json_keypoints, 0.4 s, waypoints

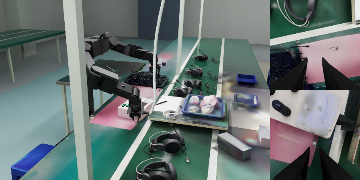R 418 -258 41, -10 37 -92, 97 24 -1, 27. L 380 353 158, 26 -5 -96, -17 -99 0, 40. Camera 954 -1725 812, -33 88 -34, 94 35 0
{"right": {"points": [430.9, -302.8, 152.2, 395.7, -264.0, 41.7, 441.1, -252.6, 41.1]}, "left": {"points": [348.9, 359.0, 273.4, 375.0, 324.0, 157.7, 385.1, 382.9, 157.6]}}

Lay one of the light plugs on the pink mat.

{"right": {"points": [426.3, -297.4, 129.6, 391.2, -255.3, 20.2, 438.1, -244.4, 19.9]}, "left": {"points": [349.1, 359.0, 273.4, 375.0, 323.9, 157.7, 385.1, 382.6, 157.5]}}
